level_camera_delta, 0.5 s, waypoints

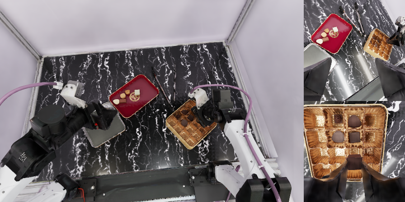R 207 807 283, -34 85 40, 75 -1 66, 28. L -172 585 238, 47 40 79, 87 -37 -33, 87. Camera 915, -1 91 42, 100 1 0

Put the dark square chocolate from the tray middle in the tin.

R501527501499501499487 L500500500500500500500
